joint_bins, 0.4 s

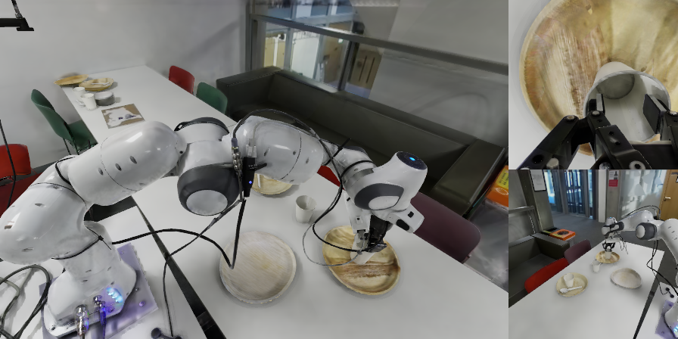R joints -33 59 8 -59 -5 119 15, 684 -373 91, 1 1 -100, 67 75 2, 45. Camera 100 -523 765, 48 61 -63, 80 -60 3

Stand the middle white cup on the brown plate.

128 127 127 127 129 129 128 128
